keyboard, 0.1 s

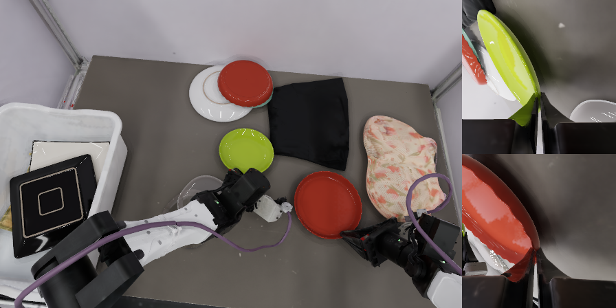R 292 746 122, -31 78 54, 35 62 -70, 4. L 22 734 279, 29 71 64, -33 70 -63, 4. Camera 770, 0 91 41, 100 -1 0

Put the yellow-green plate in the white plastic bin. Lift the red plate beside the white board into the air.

R> d1 r6 x4 L> a1 r6 w1 x4
